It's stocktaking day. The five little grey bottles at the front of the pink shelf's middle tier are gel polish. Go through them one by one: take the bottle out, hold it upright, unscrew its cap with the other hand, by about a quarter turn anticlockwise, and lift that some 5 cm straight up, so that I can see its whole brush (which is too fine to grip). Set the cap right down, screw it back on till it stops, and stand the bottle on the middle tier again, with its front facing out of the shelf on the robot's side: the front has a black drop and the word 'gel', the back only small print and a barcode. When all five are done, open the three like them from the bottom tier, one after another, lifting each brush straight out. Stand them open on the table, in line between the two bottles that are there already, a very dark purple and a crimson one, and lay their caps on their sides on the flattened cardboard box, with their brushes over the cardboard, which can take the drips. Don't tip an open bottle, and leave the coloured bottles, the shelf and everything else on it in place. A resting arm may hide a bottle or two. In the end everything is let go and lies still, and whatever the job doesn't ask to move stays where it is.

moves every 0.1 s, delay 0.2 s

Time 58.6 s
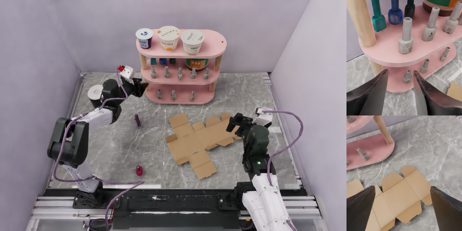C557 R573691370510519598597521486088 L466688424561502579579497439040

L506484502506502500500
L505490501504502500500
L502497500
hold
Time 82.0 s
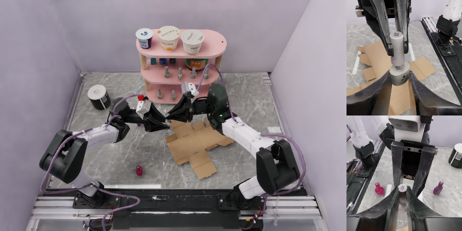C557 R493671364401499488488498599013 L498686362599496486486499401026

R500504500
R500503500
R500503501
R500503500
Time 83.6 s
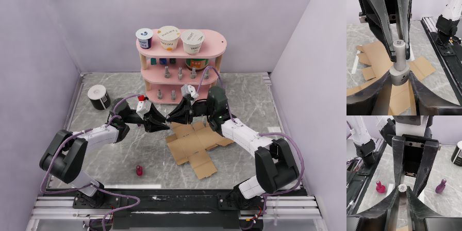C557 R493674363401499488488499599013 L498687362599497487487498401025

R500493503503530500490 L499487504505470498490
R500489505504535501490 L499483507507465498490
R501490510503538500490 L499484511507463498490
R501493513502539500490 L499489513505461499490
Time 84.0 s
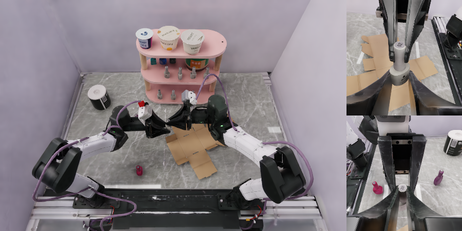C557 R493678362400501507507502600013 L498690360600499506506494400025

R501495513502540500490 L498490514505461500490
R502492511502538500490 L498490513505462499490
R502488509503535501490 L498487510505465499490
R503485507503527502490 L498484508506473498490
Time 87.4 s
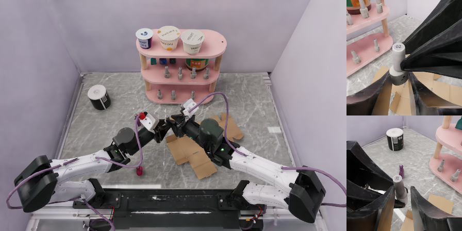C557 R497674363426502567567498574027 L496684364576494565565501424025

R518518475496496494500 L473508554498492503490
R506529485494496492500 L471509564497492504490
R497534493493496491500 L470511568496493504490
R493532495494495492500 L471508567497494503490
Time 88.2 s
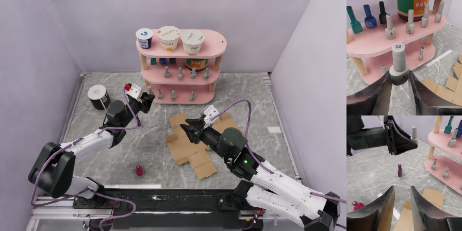C557 R510666353427496569569498573027 L475680401557494582582501443025

R494511496498496497500 L499515559497498502490
R495505497499497499500 L513519555496500502490
R497501497 L525522546496503502490
R498499498 L528524541495503502490
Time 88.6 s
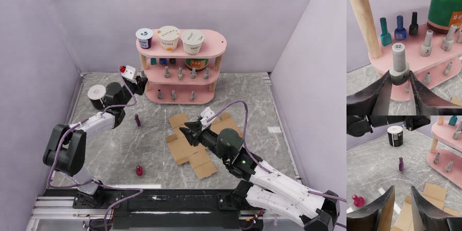C557 R509670353426501567567498574027 L468678423549492587587502451025

R499498499 L523529526495503502490
R500497500 L518533514494503502490
R501497501 L512538504494503502490
R501497501 L509538501495502502490
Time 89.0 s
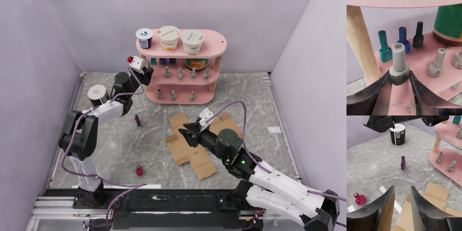C557 R508671352425502566566498575027 L474679436549491586587502451025

R501497501 L508532499496502502490
R501497501 L507531498495502502490
R501497501 L507530496494502502490
R501497501 L507530496494502502490
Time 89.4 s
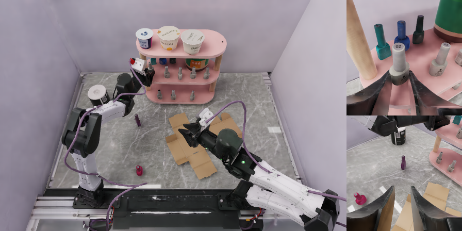C557 R508671352425502566566498575027 L475682437550491586587502450025

R501497501 L507531496493502503490
R501497501 L507532496493503503490
R501497501 L507533496493503503490
R500498500 L507531496493502503490
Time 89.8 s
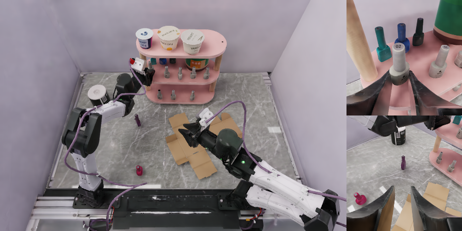C557 R508671352425502566566498575027 L475682437550490586587502450025

R500498500 L505524497494501502490
L503511498497501501490
L500502499
L499502500
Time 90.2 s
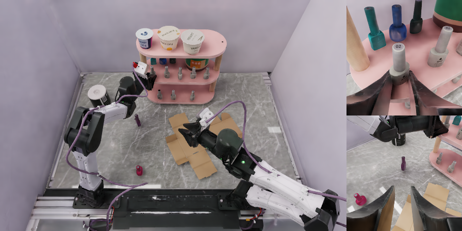C557 R508671352425502566566498575027 L476689436551495586586501449025

L499502500
L499502500
L499502500
L499502500
L499502500
L499502500
L499502500
L499502500
L499500500499500501518
L499497500499500501518
L499497500499500501517
L498495500
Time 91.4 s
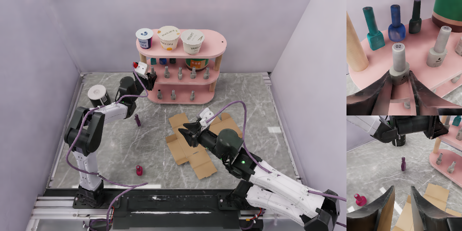C557 R508671352425501566566498575027 L477690436552496586586501448033

L497489501
L497483501
L492480494
L488477486
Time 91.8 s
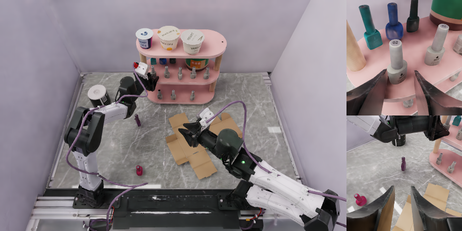C557 R508671352425501566566498575027 L477690436553497585585501447042

L482475468502496499500
L479472451504494499500
L499471451506485498500
L521471460507476497500
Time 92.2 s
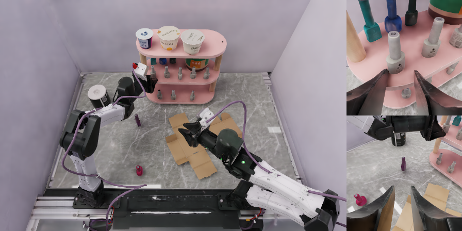C557 R508671352425501566566498575027 L476690432553501585585500447042

L544477479507471498500
L545489492506468498500
L519492515506470499500
L500492530506474498500
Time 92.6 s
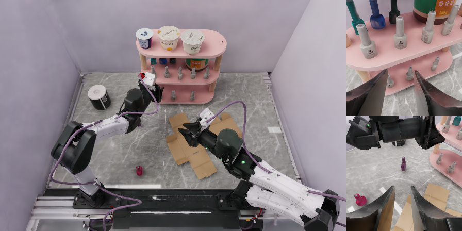C557 R508671352425501566566498575027 L487686414543500590590501457042

L486487528506481498500
L487480522507487497500
L491477513507492497500
L495478510507495497500
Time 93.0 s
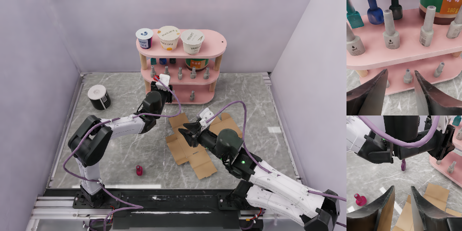C557 R508671352425501566566498575027 L491690418526502597597503474042

L496481508507496497500
L496481507506496498500
L497481507506496498500
L497482507506496498500
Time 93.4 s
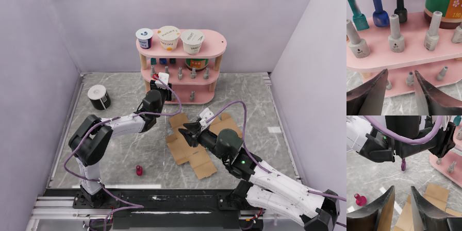C557 R508671352425501566566498575027 L491689420523501597597503477042

L497484506506497498500
L497489504504498498500
L498495502
L500498501
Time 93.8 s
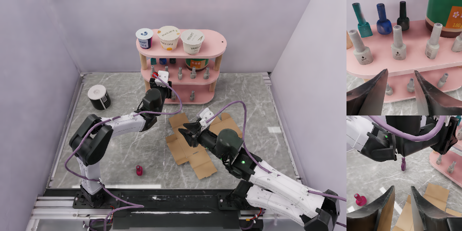C557 R508671352425501566566498575027 L490686421521496598598502479042

hold
L501501500
L501502499
L501502499
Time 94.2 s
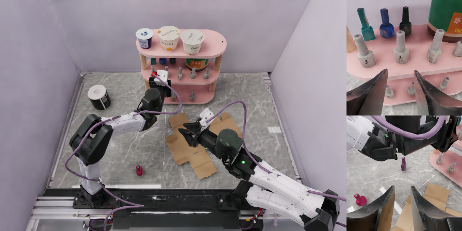C557 R508671352425501566566498575027 L490684422520494598598501480042

L501502499
L501502499
hold
L500502500
hold
L501502503
L502502507
L504503517
L505505526
L506509532
L507514532
L508513525
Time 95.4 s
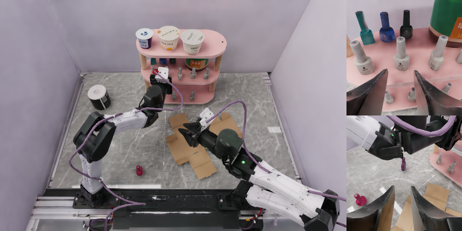C557 R508671352425501566566498575027 L490684427518493598598501482042

L507511517
L506505508
L505500503
L504499501
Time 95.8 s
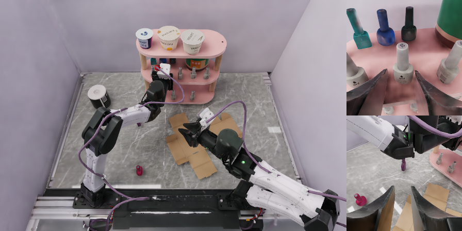C557 R508671352425501566566498575027 L491689435517495598598502483042

L504499500
L504500500
L504500500
L503500501
L502501500
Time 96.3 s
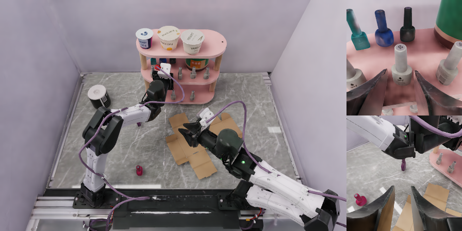C557 R508671352425501566566498575027 L492688436518495598598502482042

hold
hold
hold
hold
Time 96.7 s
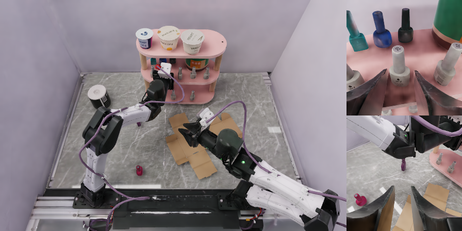C557 R508671352425501566566498575027 L492688436520495598598502481042

hold
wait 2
L499500500500499500460
L499500500501499500460
L499500500500499500471
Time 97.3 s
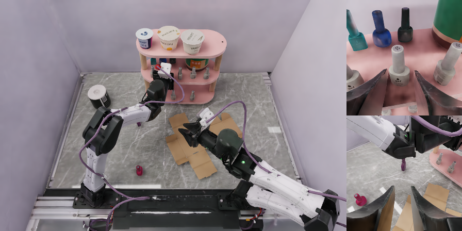C557 R508671352425501566566498575027 L492688436520495598598501480036

L498499501500499500473
L498493501501499500473
L499487500501499500473
L499481498
L499475496
L495474481
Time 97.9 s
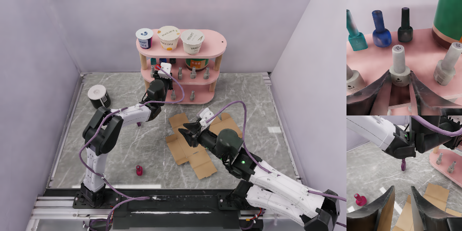C557 R508671352425501566566498575027 L492688436520495598598502480027

L491472466
L489471442502503499490
L491470425503507498490
L498474415503517497490
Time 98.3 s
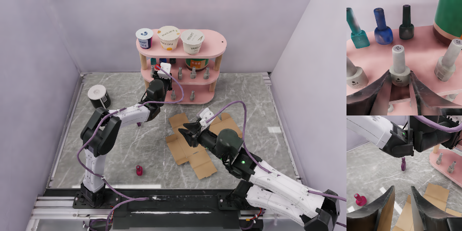C557 R508671352425501566566498575027 L491688432519498598598503481027

L504478413504525496490
R500499502502496501500 L509484412504532495490
R500497504503493502500 L515490411504537495490
R495496509504489505500 L519492408504541495490
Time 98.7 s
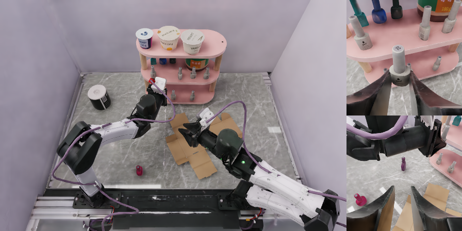C557 R508671352425501566566498575027 L488687408533502594594504467027

R488493512506486507500 L521493406503543495490
R476494512505487506500 L520493412503540495490
R469495512504489504500 L519493418503538496490
R473493507503492503500 L515496439502528497490
